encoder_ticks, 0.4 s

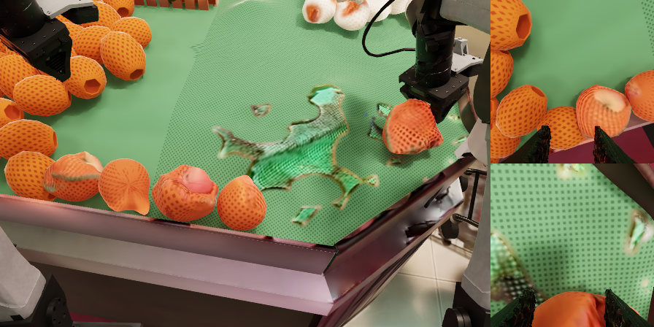R joints -3 131 111 -70 18 53, 439 -350 53, -3 -30 -95, -83 -52 19, 48. L joints 6 105 112 -87 0 43, 362 316 223, 17 2 -99, -59 -80 -12, 32. Camera -84 -8 559, 61 4 -79, 3 -100 -3
2012,3542,3313,1251,2251,2654,48,2116,3241,3321,1057,2048,2532,32

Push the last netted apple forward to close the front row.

2018,3553,3301,1199,2205,2669,48,2116,3241,3321,1057,2048,2532,32
